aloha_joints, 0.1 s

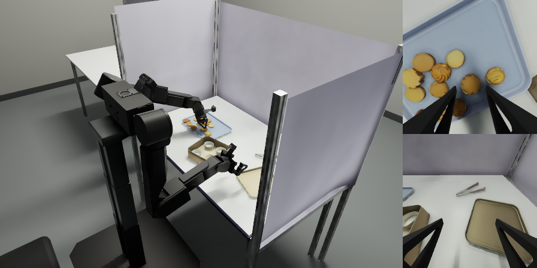R joints 4 5 -1 -105 -5 -1 31, 446 -225 106, 94 0 -35, 0 -100 0, 99. L joints 55 -33 -73 62 67 4 -58, 563 234 46, 25 -12 -96, -42 -91 0, 55. Camera -396 -1059 1075, 49 67 -56, 81 -59 0
[0.960, -0.576, -1.269, 1.090, 1.162, 0.063, -1.016, 0.55, 0.073, 0.079, -0.011, -1.825, -0.084, -0.009, 0.545, 0.99]

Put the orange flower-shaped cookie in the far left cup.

[0.953, -0.565, -1.276, 1.063, 1.156, 0.045, -1.000, 0.56, 0.071, 0.083, -0.014, -1.825, -0.088, -0.007, 0.548, 0.99]
